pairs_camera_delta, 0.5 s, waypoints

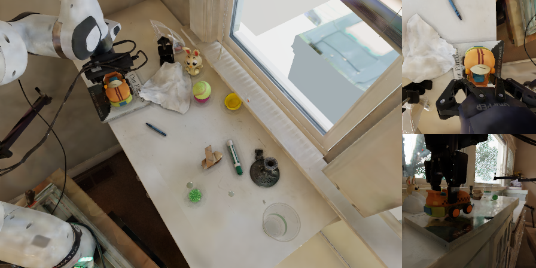R -297 -177 927, 1 48 88, -91 36 -19, 66. Camera 811, 1 -46 -89

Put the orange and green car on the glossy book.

position x=-7 y=+4 z=+10 rotation rx=+1.3 ry=-0.6 rz=+1.5 grip=-40
